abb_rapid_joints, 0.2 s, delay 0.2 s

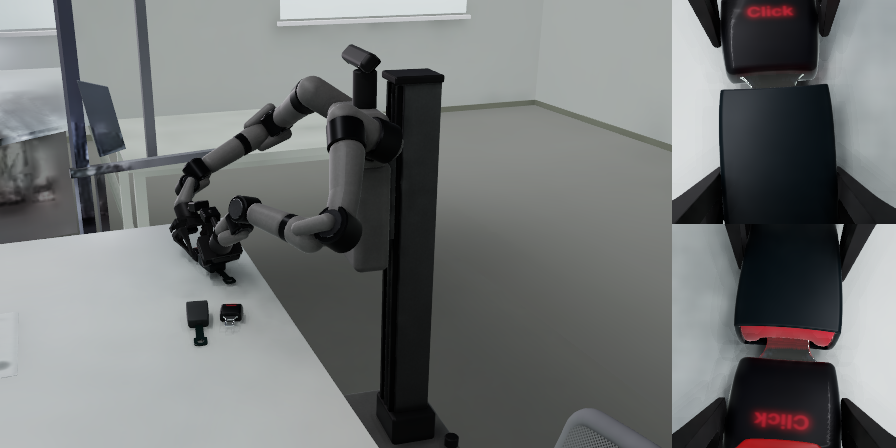R joints -32 59 -44 -99 11 -9 -72, 441 -133 28, -22 64 -74, 94 34 1, 53. L joints -25 42 -53 -126 18 48 -26, 416 -49 26, 14 -65 -75, -98 -22 0, 49. Torso joints 520. Base. Camera 613 1872 825, -25 -91 -34, -96 26 0
T_ROB_R: MoveAbsJ [-31.7,58.7,-44.4,-99.5,11.0,-9.3,-71.7], vmax, fine, tool0;
T_ROB_R: g_MoveTo 52.6;
T_ROB_L: MoveAbsJ [-25.3,42.1,-53.4,-125.8,18.3,47.5,-25.9], vmax, fine, tool0;
T_ROB_L: g_MoveTo 49.0;
Set_torso [520.0];
Set_base [0.0,0.0,0.0];

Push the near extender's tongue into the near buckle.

T_ROB_R: MoveAbsJ [-31.7,58.6,-43.8,-97.9,10.7,-10.5,-72.8], vmax, fine, tool0;
T_ROB_R: g_MoveTo 11.8;
T_ROB_L: MoveAbsJ [-25.5,41.9,-53.7,-125.6,18.1,48.0,-25.9], vmax, fine, tool0;
T_ROB_L: g_MoveTo 5.3;
